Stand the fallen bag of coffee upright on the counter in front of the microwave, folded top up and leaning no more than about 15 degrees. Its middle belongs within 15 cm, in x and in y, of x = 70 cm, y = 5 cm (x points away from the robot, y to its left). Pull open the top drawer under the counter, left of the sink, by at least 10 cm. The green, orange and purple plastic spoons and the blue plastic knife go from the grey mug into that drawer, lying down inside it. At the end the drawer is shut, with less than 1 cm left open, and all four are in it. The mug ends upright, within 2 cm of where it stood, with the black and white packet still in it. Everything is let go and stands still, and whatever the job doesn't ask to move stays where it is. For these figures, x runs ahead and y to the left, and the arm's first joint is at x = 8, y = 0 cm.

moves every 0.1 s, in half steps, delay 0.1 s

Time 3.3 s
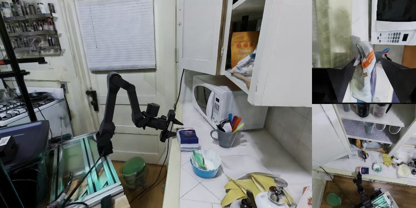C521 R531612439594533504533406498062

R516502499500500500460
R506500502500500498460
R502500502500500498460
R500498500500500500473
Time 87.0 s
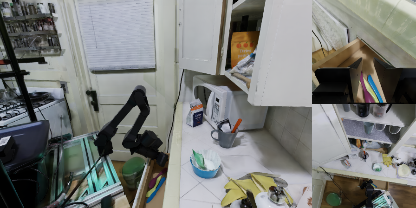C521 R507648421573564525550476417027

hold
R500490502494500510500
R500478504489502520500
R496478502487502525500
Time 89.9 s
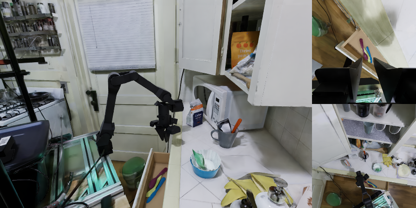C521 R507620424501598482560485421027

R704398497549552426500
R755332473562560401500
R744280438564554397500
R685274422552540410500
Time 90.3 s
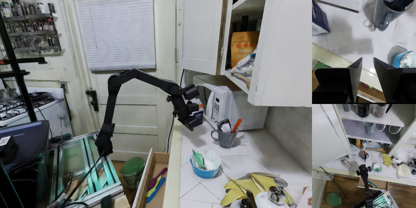C521 R552592419556582507518496402027

R606338439532524441500
R539430476513508475500
R506492498
R500506502
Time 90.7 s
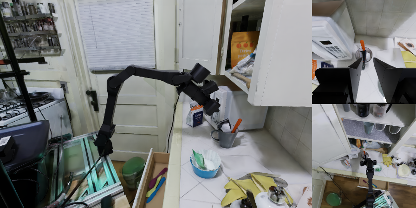C521 R566572411577564510507507400027

hold
hold
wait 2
R516504505496496496500
R561508513485488485500
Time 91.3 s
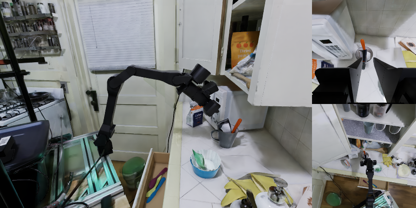C521 R567573411576564510508507401027

R607520525473478471500
R634532538464472463500
R630542543462474462500
R606540540469480465500
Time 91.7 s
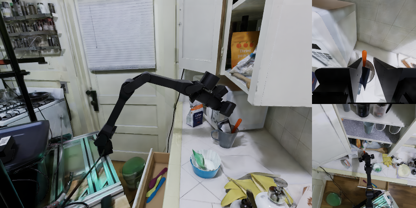C521 R590580418587548513525482405027

R565528527479486477500
R527510513490494490500
R506498502
hold
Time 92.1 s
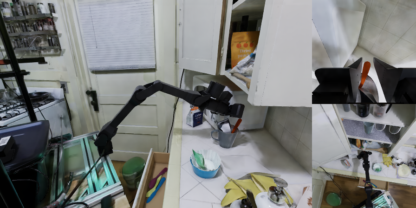C521 R599583422590540515528470409027

hold
hold
R502506496500500504500
R504514496502502510500
R504518498503502512500
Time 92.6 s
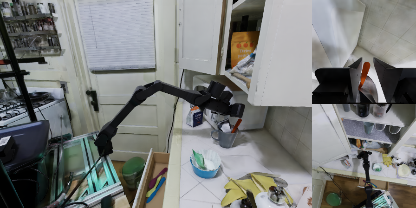C521 R599584422589543514529471409027

R504520496503500512500
R504516496500500510500
R504516498500500510500
R504514498502502510500
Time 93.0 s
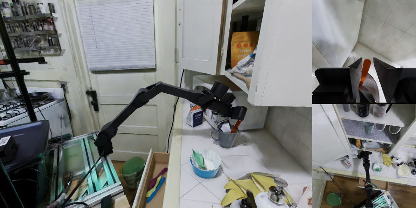C521 R600588421586549514530474408027

R504516498503502512500
R504518498503500512500
R504520496501500512500
R504510498500500508500
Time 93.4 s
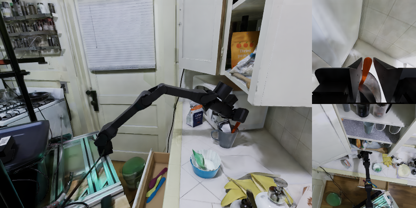C521 R601591421582555515531478408027

R502504500
R500502500500500500495
R500504500500500500495
R502504500500500500494
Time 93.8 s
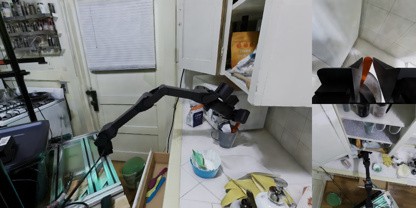C521 R601592420581557515532478408022

hold
R500504500500500500491
R502502500500500500492
R502506502500500502489
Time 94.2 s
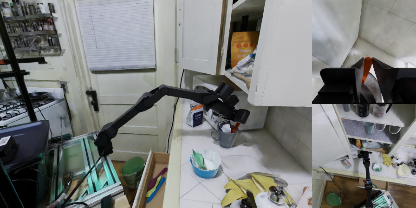C521 R601592420581556515532478408017

R502504500500500500490
R500504500500500500484
R502500500500500500485
R498490502504502494485
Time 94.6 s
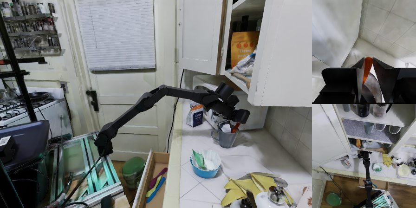C521 R601592421581556515532479408016

R492476500505504488490
R488472501507504486490
R492470498505502488490
R492468500507502488490
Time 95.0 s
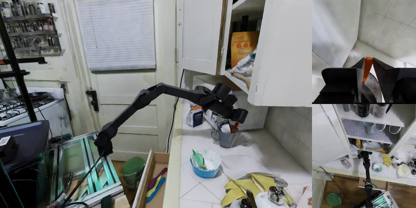C521 R600588420586550515528480406016

R490470500507502486490
R488468501507502484490
R490468498505502486490
R490466498505502486490
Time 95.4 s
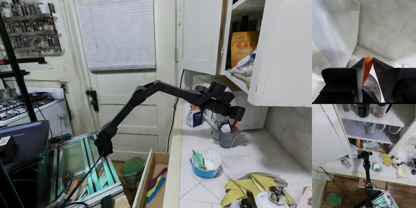C521 R598583420590541515524482405016

R490468500507502486490
R490466500507502484490
R490468500507502486490
R488470501507504486490
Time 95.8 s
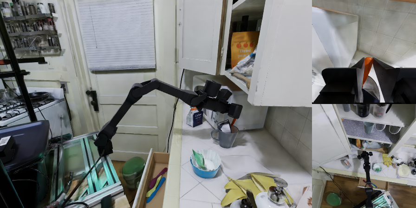C521 R596578420594531515521484404016

R488466501507504484490
R488464501507504484490
R488470501507502486490
R488470501507502486490
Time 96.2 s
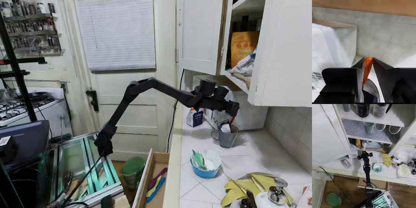C521 R594573420597522514517487402016

R488466501507504484490
R486466503507504484490
R488466503505502486490
R488470501505502488490
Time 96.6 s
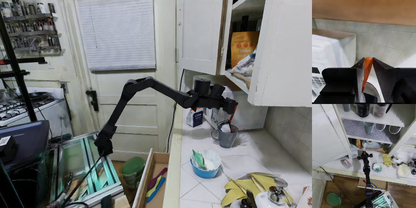C521 R592567420599512512513490401015

R488468499507504488490
R488466499507504486490
R490468496507504488490
R490470494506504490490
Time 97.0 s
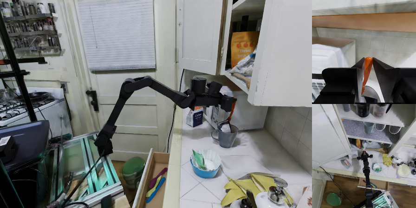C521 R589561420599502510510494401015

R488468493506504490490
R488466491508504490490
R488470495506504492490
R484472495504504490490
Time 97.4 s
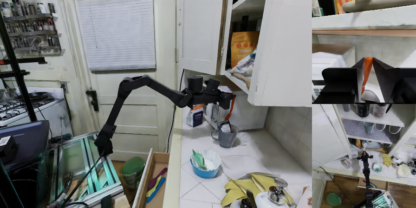C521 R588557419600497507507497400015

R480474495503502488490
R476474495505500486490
R480478495503502488490
R480482497501502488490
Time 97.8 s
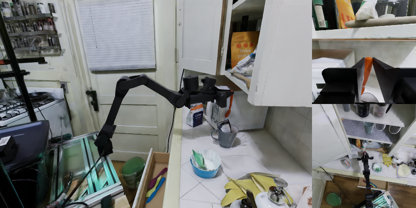C521 R583552418599488505505500400015

R480484499501500488490
R480486499502500490490
R482486497502500490490
R484488497502500490490
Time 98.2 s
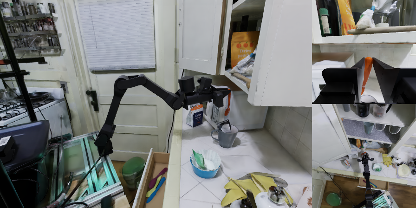C521 R580550418598481504505500400015

R486488499500500492490
R490488498500500494490
R490490498500500494490
R490490500500500494490
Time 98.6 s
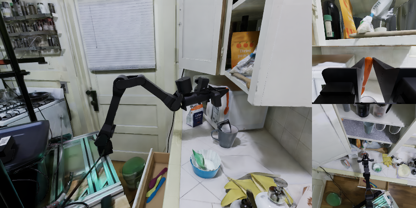C521 R578549418597477504505501400015

R490492500500500494490
R490490498
R490490498500500494490
R492492498502500494490
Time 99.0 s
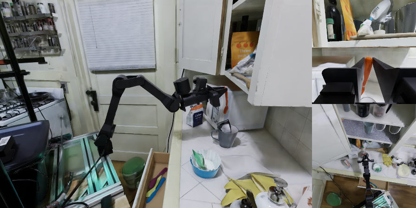C521 R576548417597474504505501400015

R492492498502500494490
R492492498
R490492498500500494490
R490490498500500494490
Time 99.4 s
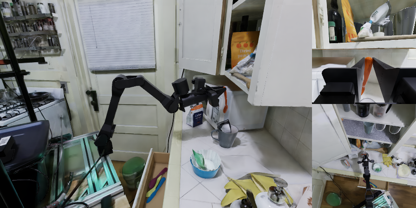C521 R574547417596471504505501400015

R490490498500502494490
R492490498
R494492498
R496494500
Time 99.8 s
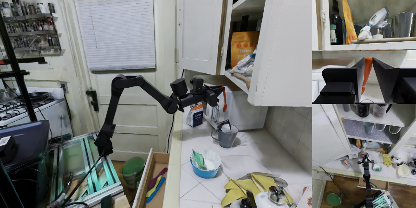C521 R573546417595469503504501400015

R498496500
R500494502
R500494502
R498492500
hold
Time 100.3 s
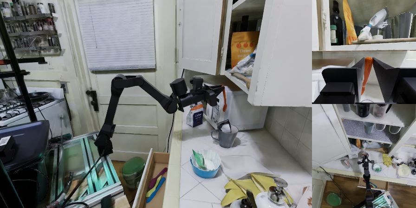C521 R573546417595469503504501400015

hold
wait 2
R496500504
R483498517492502506490
R465500535485506515490
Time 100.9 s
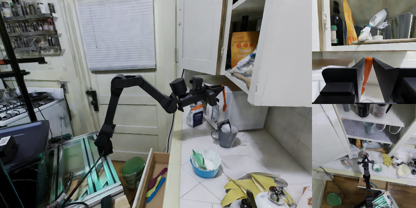C521 R571545418595470504504500400015

R444502548475508521490
R424512553467508525490
R408522552461508530490
R396532548455506532490
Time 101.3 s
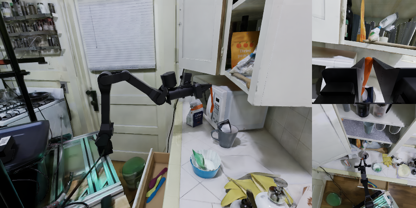C521 R557547429599487504501478403015

R388542539451504532490
R387550527449502528490
R393554515451500526490
R408550506457498522490
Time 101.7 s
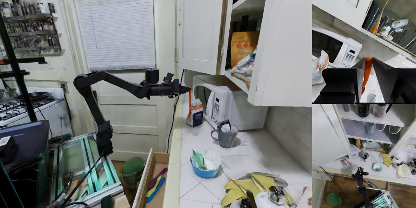C521 R534555435600509504508446416015

R430542501467498517490
R458526500480500509490
R482510501492500502490
R496500500
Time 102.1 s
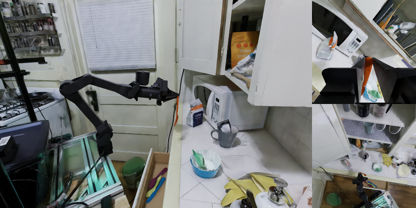C521 R524561435598517503513434426015

hold
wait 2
R496596506479494527490
R454792502434478585490
R454752498441480575490
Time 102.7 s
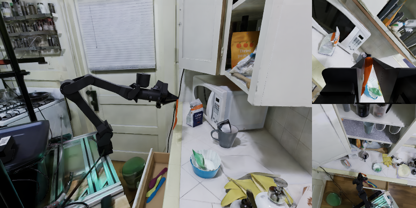C521 R523574436595530503524430433015

R382776467434470591490
R362734456444470584490
R396654464462480558490
R472534491491494516490
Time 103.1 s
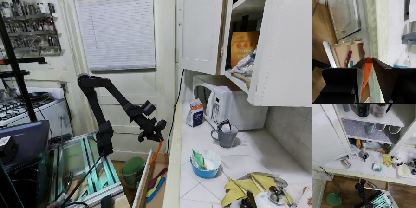C521 R498628429557582494579443476015

R508494504
hold
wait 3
R502510498506502500490
R504522498510506500490
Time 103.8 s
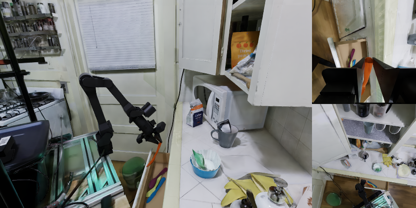C521 R500628429559581495577442474015

R504526498514506499490
R504528500514504501490
R506526496514504501490
R506526496514506499490
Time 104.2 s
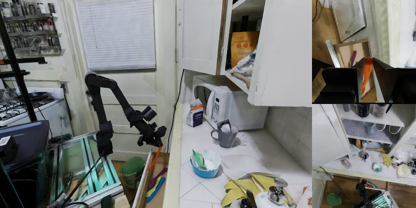C521 R500633429558581501576445466015

R506526498514506499490
R504528498514506499490
R504528498516504501490
R504528498514504501490
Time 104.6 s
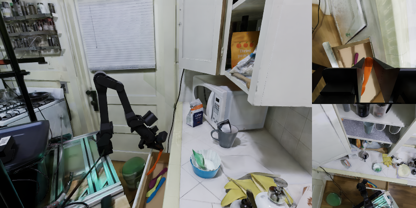C521 R502638428559581506574449457015

R504526500514504501490
R502528500514504501490
R504528496514506499490
R502528498514506499490
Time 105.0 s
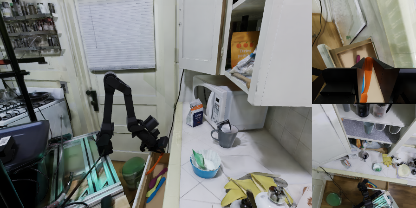C521 R503643428560579512573453450015

R500528496514506501490
R502528498514504503490
R500530496514504503490
R502530496514506501490
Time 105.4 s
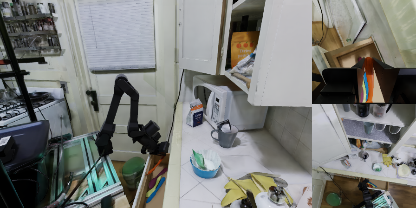C521 R504648427560578518571458443015

R498520498510504502514
R498508498504502502512
R498502500500500502511
hold
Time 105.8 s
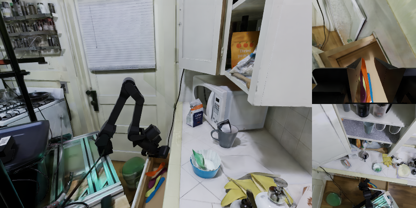C521 R503651427559578520570462440024

hold
hold
hold
hold
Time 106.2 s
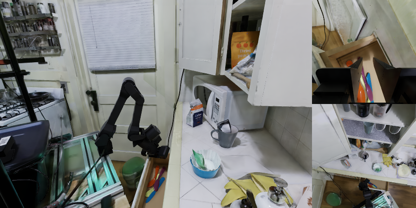C521 R503651427559578520570462440025

R496488502502506502500
R492478504504512508500
R486474505507516512500
R488478505504514510500
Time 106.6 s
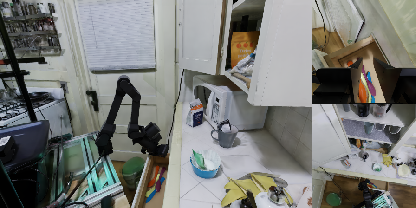C521 R503648427558579518568465436025

R488478505504514508500
R486476507504516510500
R482476505505518512500
R486482505504514508500
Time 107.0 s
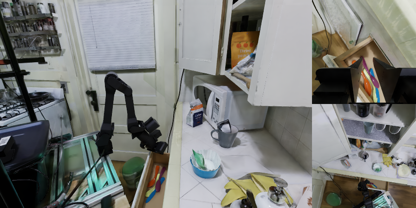C521 R500643428554583514563471428025

R482488505502514508500
R478490507502514508500
R470494507502516510500
R472494507502516508500
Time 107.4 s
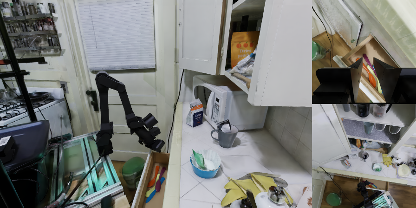C521 R496640430551586510556476420025

R472496509502514508492
R472498507500512508492
R474500505500510508500
R476500505500510506500
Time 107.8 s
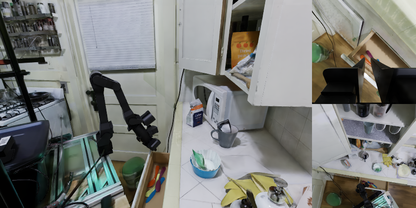C521 R491640431547588506550479416019

R478502505500510506500
R482502505500508504500
R486500505500506504500
R488500503500506504495
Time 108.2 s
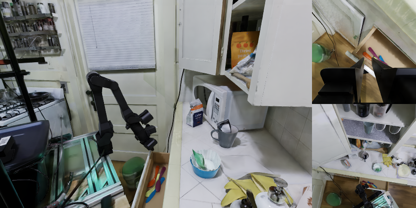C521 R488640432545589504546481413018

R486500503500506504495
R486500505500506502500
R488502503500506502500
R490500500
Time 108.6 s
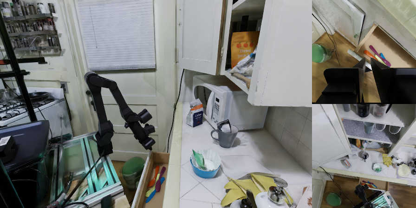C521 R485640433544590502542482411012

R490500500500504502500
R488502503500504504500
R488502503500504504500
R492500502500504502500
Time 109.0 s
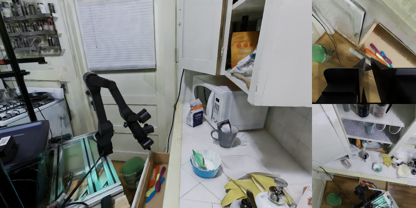C521 R483640433542591501540483410012

R492500502500504502500
R490500502500504502500
R490500502500504502500
R490500502500504504500
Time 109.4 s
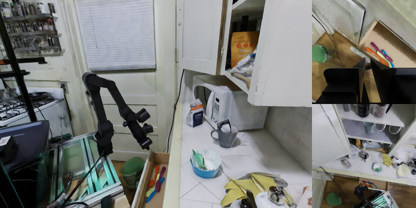C521 R482640434541591500538483409012

R490500502500504504500
R494500502
hold
hold
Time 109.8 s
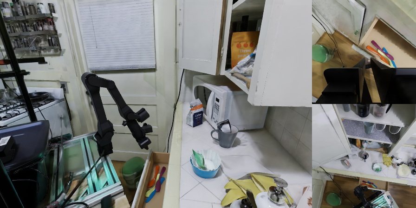C521 R480639435540592499536484408012

hold
hold
R496512500500500498487
R494524500500500498487
R492528500502498498500
